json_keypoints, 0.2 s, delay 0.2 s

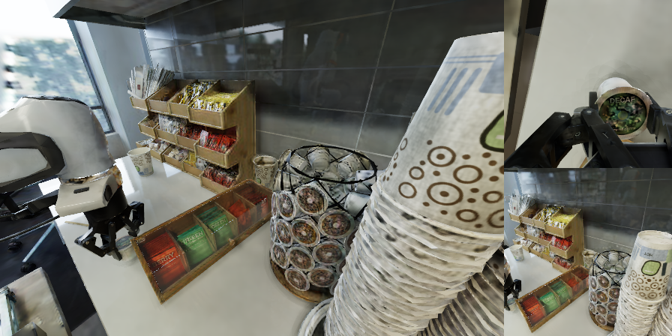R 310 -50 39, -2 -2 -100, 96 26 -2, 44. Camera 251 -486 414, 70 53 -47, 59 -81 -2
{"arm": {"points": [312.5, -48.2, 158.6, 279.0, -58.8, 39.4, 341.1, -41.9, 37.9]}}

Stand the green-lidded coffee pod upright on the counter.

{"arm": {"points": [312.9, -47.0, 149.0, 301.3, -50.5, 29.0, 324.3, -44.3, 29.0]}}
